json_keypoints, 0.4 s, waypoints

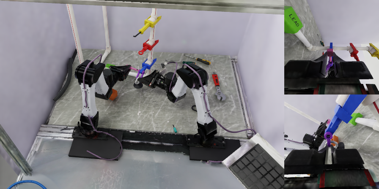R 323 65 129, 47 88 7, 50 -20 -84, 10. L 393 149 153, 94 -34 1, -1 0 100, 19. Camera -740 -45 1165, 67 7 -74, 9 -100 -1
{"right": {"points": [267.4, -40.7, 120.4, 315.8, 68.1, 141.4, 330.7, 62.3, 116.2]}, "left": {"points": [280.5, 189.7, 151.6, 392.9, 148.5, 172.8, 393.5, 148.7, 133.4]}}

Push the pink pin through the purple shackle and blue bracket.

{"right": {"points": [267.1, -40.6, 120.6, 318.3, 67.2, 137.3, 328.2, 63.2, 120.4]}, "left": {"points": [279.6, 186.4, 152.5, 391.3, 143.1, 164.0, 391.6, 143.2, 144.0]}}
